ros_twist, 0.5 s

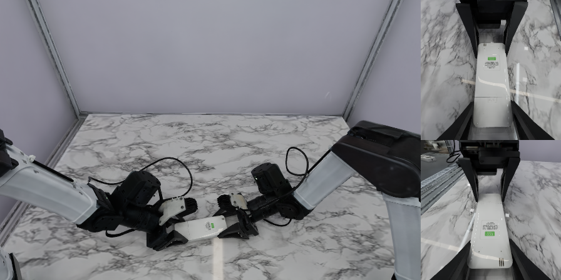R 208 -27 12, -17 88 -45, 98 19 0, 55. L 188 76 21, 15 -69 -71, -98 -21 0, 54. Camera -166 2 638, 76 0 -65, 1 -100 1

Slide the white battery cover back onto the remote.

right_twist: {linear: {x: 0.000, y: 0.001, z: 0.000}, angular: {x: 0.00, y: 0.00, z: 0.00}}
right_gripper: {position: 0.014}
left_twist: {linear: {x: -0.008, y: 0.035, z: -0.020}, angular: {x: 0.07, y: 0.03, z: 0.00}}
left_gripper: {position: 0.085}
